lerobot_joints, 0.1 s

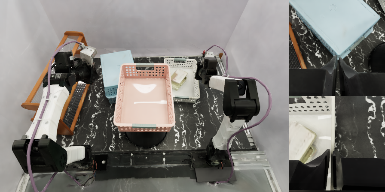R joints -2 104 60 12 1 7, 491 -312 100, 85 -4 -52, -9 -99 -8, 7. L joints 1 69 69 -36 27 17, 338 242 273, 74 -43 -51, -49 -87 1, 0. Camera -199 21 864, 57 0 -82, -2 -100 -1
{"right_j1.pos": -2.0, "right_j2.pos": 103.7, "right_j3.pos": 60.2, "right_j4.pos": 12.1, "right_j5.pos": 0.9, "right_j6.pos": 7.0, "right_grip.pos": 8, "left_j1.pos": 0.8, "left_j2.pos": 68.6, "left_j3.pos": 68.7, "left_j4.pos": -35.6, "left_j5.pos": 26.9, "left_j6.pos": 16.9, "left_grip.pos": 0}

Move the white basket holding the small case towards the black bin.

{"right_j1.pos": -2.0, "right_j2.pos": 103.7, "right_j3.pos": 60.4, "right_j4.pos": 12.0, "right_j5.pos": 0.2, "right_j6.pos": 7.0, "right_grip.pos": 0, "left_j1.pos": 0.8, "left_j2.pos": 68.6, "left_j3.pos": 68.7, "left_j4.pos": -35.6, "left_j5.pos": 26.9, "left_j6.pos": 16.9, "left_grip.pos": 0}
